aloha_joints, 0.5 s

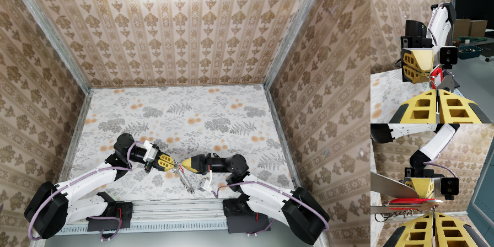R joints 39 55 11 63 -48 -84, 117 -38 269, -1 98 20, -13 -20 97, 2. L joints -41 66 29 35 72 3, 117 12 261, -34 -94 -1, -94 34 -2, 2. Camera -148 -39 973, 53 -1 -85, -3 -100 -1
[-0.717, 1.151, 0.511, 0.619, 1.249, 0.059, 0.02, 0.678, 0.957, 0.185, 1.100, -0.846, -1.459, 0.02]

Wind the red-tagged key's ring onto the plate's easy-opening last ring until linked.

[-0.708, 1.159, 0.492, 0.685, 1.196, 0.036, 0.00, 0.685, 0.959, 0.172, 1.098, -0.791, -1.432, 0.00]
